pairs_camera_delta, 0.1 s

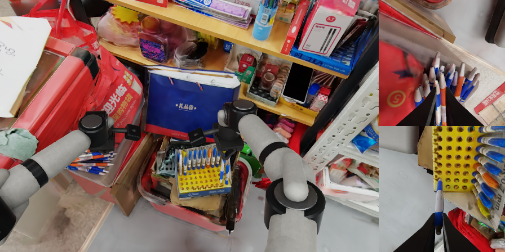R 105 89 952, -2 75 67, -17 -66 73, 8. L -256 74 985, -10 58 81, 12 82 -57, 10. Camera 970, 2 -49 -87

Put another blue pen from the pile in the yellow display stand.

R: position x=+1 y=+2 z=+1 rotation rx=-0.1 ry=+0.7 rz=+0.0 grip=-6 | L: position x=+0 y=-2 z=+3 rotation rx=+0.9 ry=+0.2 rz=+0.6 grip=-1
